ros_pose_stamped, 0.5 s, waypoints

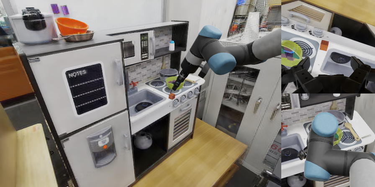R 647 -162 111, 45 2 -89, -27 95 -12, 85. Camera 225 445 464, 67 -57 -48, -67 -75 -5
pose: {position: {x: 0.6475, y: -0.1617, z: 0.1107}, orientation: {x: -0.149, y: 0.961, z: -0.026, w: 0.230}}
gripper: {position: 0.0849}

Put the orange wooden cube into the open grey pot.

pose: {position: {x: 0.6694, y: -0.1820, z: 0.0742}, orientation: {x: -0.014, y: 0.965, z: 0.003, w: 0.260}}
